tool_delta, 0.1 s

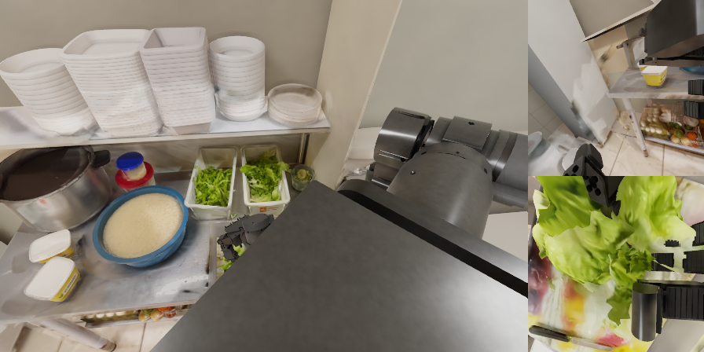R -70 836 407, 14 89 -42, -11 -41 -90, 48, tips -58 -62 140, -75 -127 141, -43 -129 132, -5 -90 64. L -586 700 -76, -83 50 26, 35 11 93, 129, tips -62 47 147, -94 191 126, -74 219 119, -11 105 32. Base. Head -48 48. Camera 893, 1 73 68, 100 -1 0

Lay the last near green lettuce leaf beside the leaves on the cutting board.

R500500499500500500517t500504502i500500500m495489506r500500500 L500500500500500500501i500501500 B500500500 E501499
